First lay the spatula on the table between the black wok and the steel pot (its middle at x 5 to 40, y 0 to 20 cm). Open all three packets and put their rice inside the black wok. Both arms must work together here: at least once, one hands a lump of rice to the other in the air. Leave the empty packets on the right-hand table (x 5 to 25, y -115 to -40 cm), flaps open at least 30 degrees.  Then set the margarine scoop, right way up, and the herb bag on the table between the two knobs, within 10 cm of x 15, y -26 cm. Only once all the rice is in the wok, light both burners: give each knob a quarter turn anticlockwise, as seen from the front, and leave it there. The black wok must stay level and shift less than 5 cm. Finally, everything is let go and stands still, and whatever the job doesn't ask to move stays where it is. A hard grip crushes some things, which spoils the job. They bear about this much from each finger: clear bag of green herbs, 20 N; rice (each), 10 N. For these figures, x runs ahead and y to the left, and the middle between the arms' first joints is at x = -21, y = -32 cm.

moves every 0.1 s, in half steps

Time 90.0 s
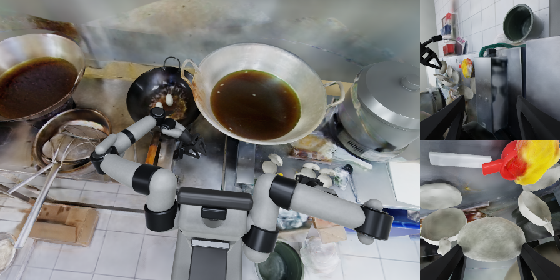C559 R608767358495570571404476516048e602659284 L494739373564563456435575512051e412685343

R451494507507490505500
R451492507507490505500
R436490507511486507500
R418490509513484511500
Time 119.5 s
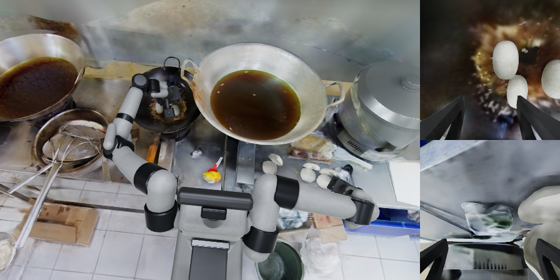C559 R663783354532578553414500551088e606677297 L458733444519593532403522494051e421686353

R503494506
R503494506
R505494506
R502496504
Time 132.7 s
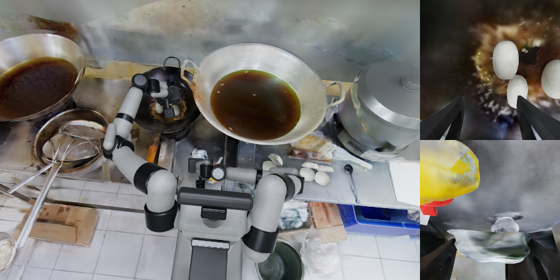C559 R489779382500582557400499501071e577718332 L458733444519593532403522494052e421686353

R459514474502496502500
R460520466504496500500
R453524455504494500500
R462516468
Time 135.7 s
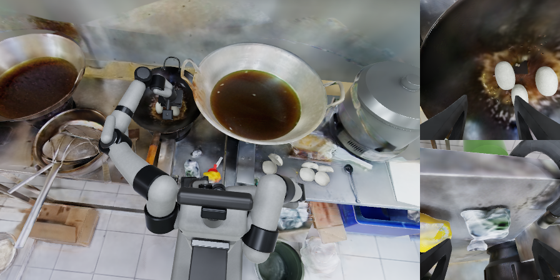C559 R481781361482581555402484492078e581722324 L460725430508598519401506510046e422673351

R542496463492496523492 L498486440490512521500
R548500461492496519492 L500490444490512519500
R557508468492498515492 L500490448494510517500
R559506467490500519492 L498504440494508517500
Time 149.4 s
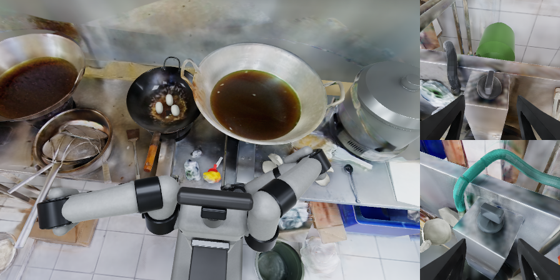C559 R537776346547580538413548507051e583676334 L439774345516593532401514507052e404655292

done
